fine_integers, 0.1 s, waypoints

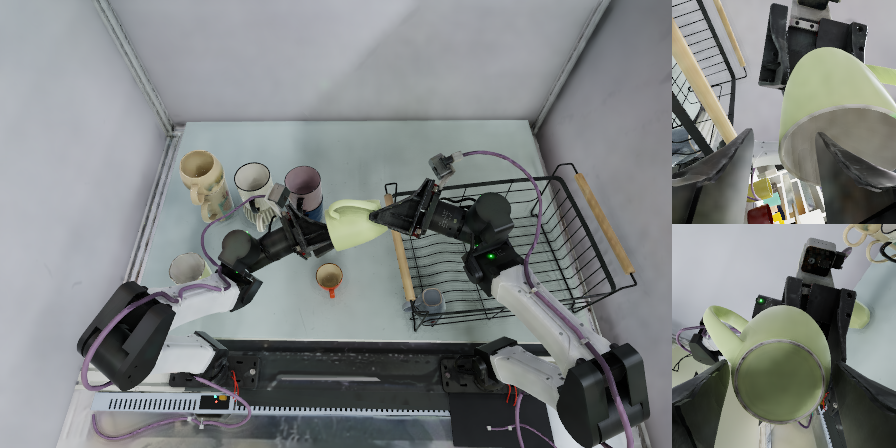R 224 -53 322, 34 94 10, 48 -8 -87, 73. L 215 22 268, 38 -89 24, -28 14 95, 44. Camera -174 -3 966, 51 4 -86, 2 -100 -3
22387,-5284,32158,-15042,-1184,-6879,7258,21499,2179,26802,13367,1334,5081,4366

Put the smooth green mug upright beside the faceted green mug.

22390,-5319,32156,-15015,-1093,-6851,5698,21809,2120,26920,13339,1374,5387,4468
